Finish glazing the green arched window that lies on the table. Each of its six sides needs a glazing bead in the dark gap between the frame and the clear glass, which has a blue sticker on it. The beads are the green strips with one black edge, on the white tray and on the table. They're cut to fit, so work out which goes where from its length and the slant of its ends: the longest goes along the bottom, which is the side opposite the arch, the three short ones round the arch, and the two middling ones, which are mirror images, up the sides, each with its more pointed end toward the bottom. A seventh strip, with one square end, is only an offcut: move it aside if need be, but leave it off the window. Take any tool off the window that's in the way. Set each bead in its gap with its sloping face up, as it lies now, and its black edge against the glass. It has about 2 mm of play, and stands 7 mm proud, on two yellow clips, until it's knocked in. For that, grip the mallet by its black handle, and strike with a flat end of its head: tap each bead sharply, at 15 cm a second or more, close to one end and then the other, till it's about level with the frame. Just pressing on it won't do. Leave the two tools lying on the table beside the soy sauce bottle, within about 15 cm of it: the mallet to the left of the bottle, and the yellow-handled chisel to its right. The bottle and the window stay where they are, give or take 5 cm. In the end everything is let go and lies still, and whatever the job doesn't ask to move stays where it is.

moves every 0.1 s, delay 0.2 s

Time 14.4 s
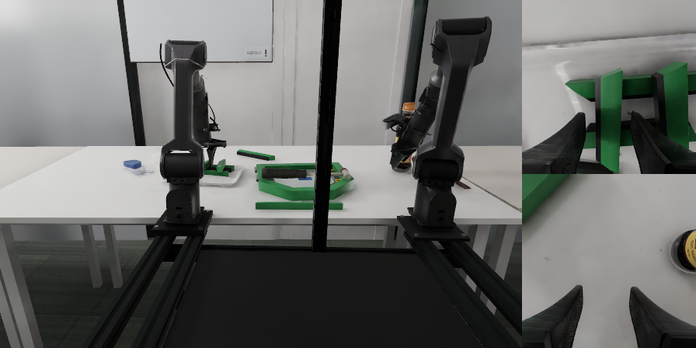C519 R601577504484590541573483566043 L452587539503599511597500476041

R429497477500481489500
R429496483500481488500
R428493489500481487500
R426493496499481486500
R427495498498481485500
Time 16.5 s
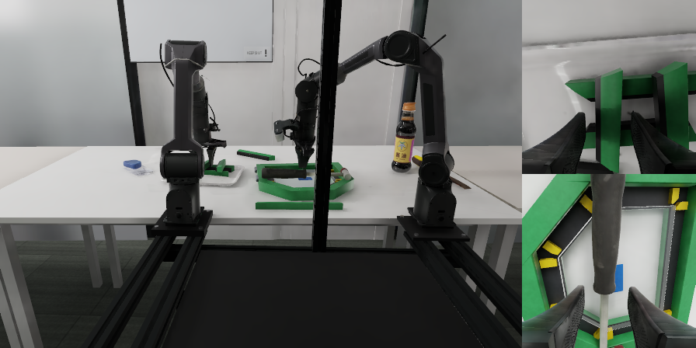C519 R531575500499597525504475597040 L452587539503599511597500476041

hold
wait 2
R500510503
R500520504500499499500
R500527506
R501531507
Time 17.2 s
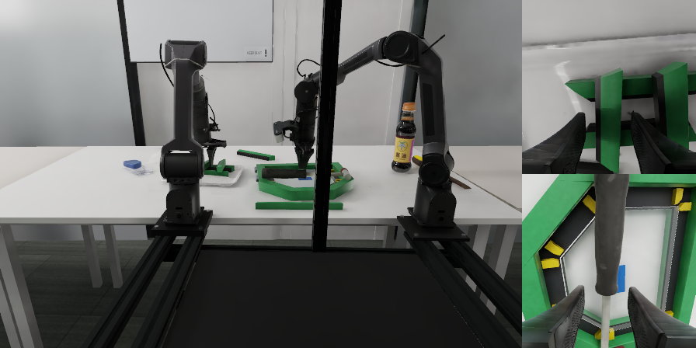C519 R531577500499597524503476597040 L452587539503599511597500476041

R502526507
R503521506
R503512504
R503507502
R503504501
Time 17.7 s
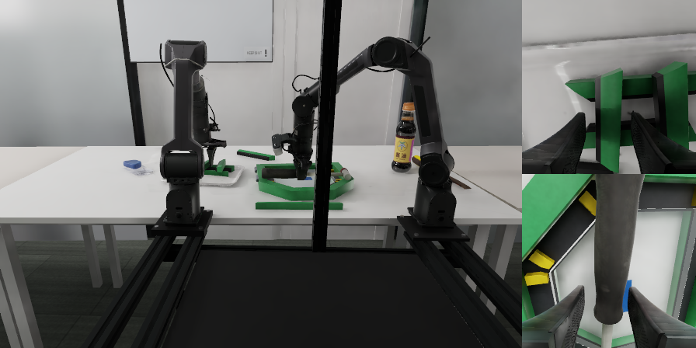C519 R530586502500597524501476597040 L452587539503599511597500476041

R503504501
R504504501
R504503501
R503503501
R502501501
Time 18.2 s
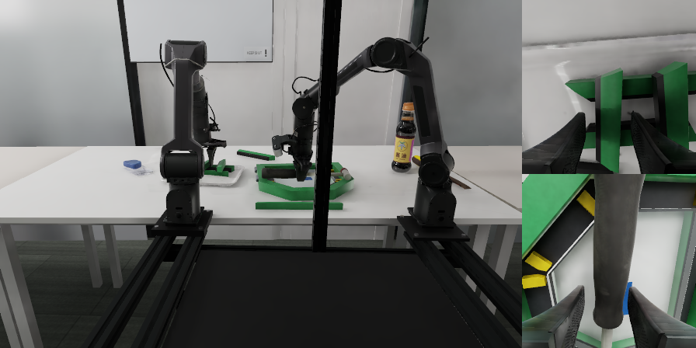C519 R531587502500597524502476597040 L452587539503599511597500476041

hold
hold
hold
hold
R500500500499500500470
R500500500499500500470
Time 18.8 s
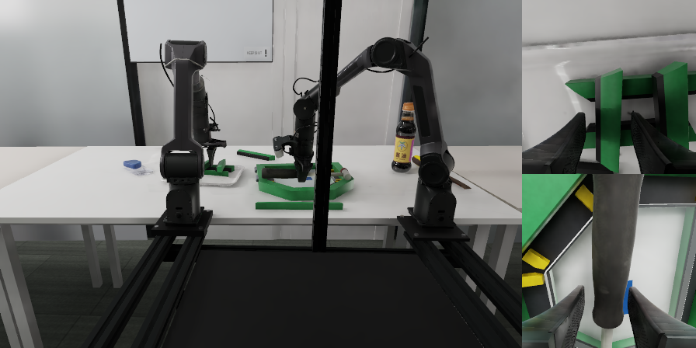C519 R531587502500597524502476597040 L452587539503599511597500476041

R500500499499499500482
R499500499499500500482
R500500499499500500482
L500500500500500500468
L500500500500500500468
L500500500500500500482
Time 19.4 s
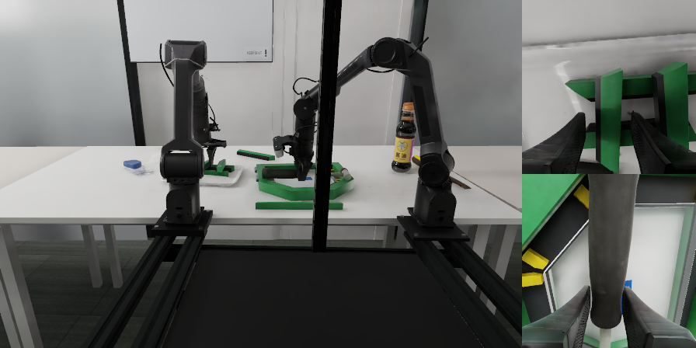C519 R531587502500597524502476597029 L452587539503599511597500476027

L500500500500500500489
L500500500500500500489
L500500500500500500489
hold
hold
